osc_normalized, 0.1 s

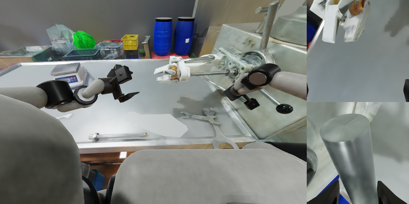R 496 -405 186, 56 -42 -71, -23 74 -63, 36. L 419 145 318, 63 -69 -34, -70 -31 -64, 89. Base. Camera 64 59 566, 70 0 -72, -1 -100 0

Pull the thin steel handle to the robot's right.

[-0.008, 0.005, -0.011, 0.003, 0.012, 0.007, 0.21, 0.000, 0.000, 0.000, 0.000, 0.000, 0.000, -1.00, 0.000, 0.000, 0.000]
